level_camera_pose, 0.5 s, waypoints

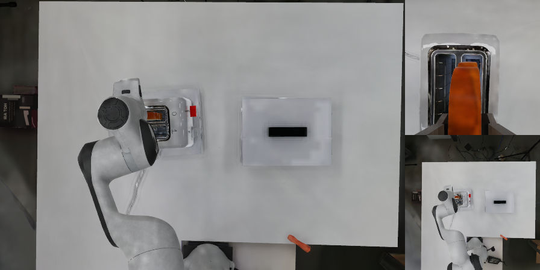R -249 1236 24, 0 100 0, -8 0 100, 16. Camera 1558, -6 100 -2, 100 6 0
R438809256500600500492500600016

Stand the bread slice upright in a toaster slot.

R437819256500600499495501600015
